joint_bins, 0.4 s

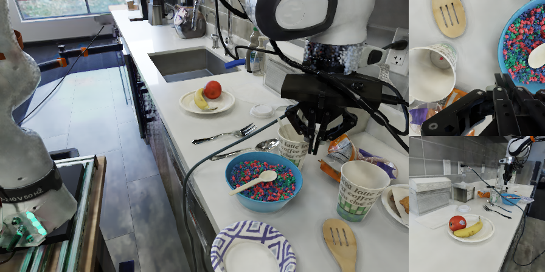R joints -14 15 0 -110 -1 128 -64, 603 -144 157, 3 -2 -100, -77 64 -3, 6. Camera 299 -531 485, 16 82 -55, 97 -22 -4

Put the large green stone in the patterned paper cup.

122 171 127 181 128 118 121 1
